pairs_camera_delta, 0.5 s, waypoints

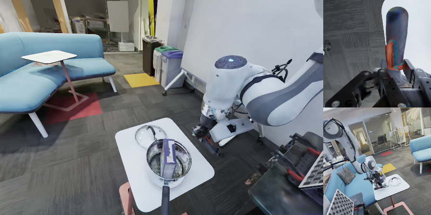R 185 131 559, 4 71 70, -94 26 -21, 29. Camera 537, 11 -81 -57

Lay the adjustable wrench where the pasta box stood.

position x=-46 y=+7 z=+80 rotation rx=+0.2 ry=-5.7 rz=-2.6 grip=-29
